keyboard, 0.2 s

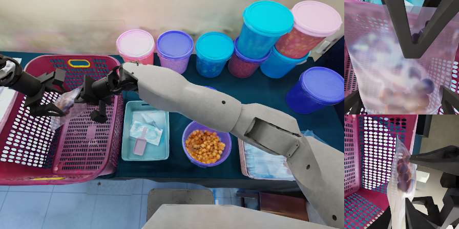R -310 491 276, -89 43 -14, -41 -90 -11, 11. L -369 505 271, 37 93 -4, 19 -12 -97, 89. Base. Head 0 66. Camera 896, 0 91 41, 100 0 0

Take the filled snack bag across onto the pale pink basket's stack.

R> x11 L> x39
